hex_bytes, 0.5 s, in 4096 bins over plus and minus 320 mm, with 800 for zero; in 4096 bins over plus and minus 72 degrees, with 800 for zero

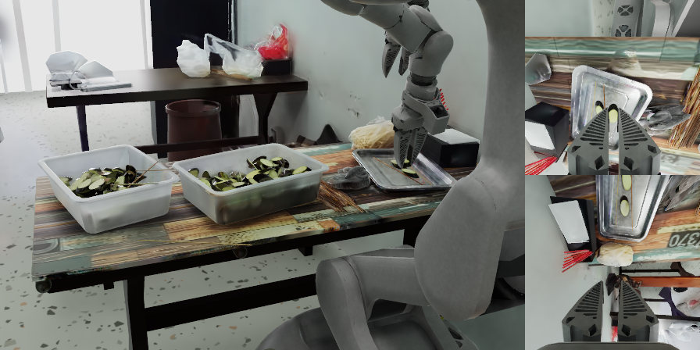R 381 279 1579, -4 84 54, -97 9 -21, 39. L 368 465 1320, 1 94 34, -92 14 -36, 20. Camera 534, 0 36 93, 100 0 0

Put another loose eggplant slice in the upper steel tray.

800800800800800800AA083D80F897806806806B5D
